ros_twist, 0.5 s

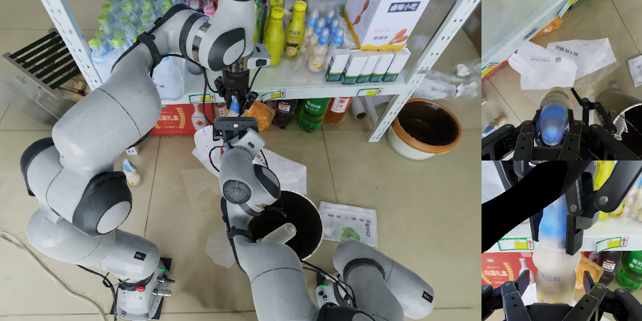R 442 72 386, 92 10 -37, 11 -99 0, 80. L 437 70 456, -1 0 -100, -45 -89 0, 41. Camera -173 11 1138, 52 3 -85, 9 -100 2

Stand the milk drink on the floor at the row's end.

right_twist: {linear: {x: -0.139, y: -0.024, z: 0.057}, angular: {x: 0.00, y: 0.01, z: 0.00}}
right_gripper: {position: 0.080}
left_twist: {linear: {x: -0.002, y: 0.001, z: -0.001}, angular: {x: 0.00, y: 0.00, z: -0.01}}
left_gripper: {position: 0.002}
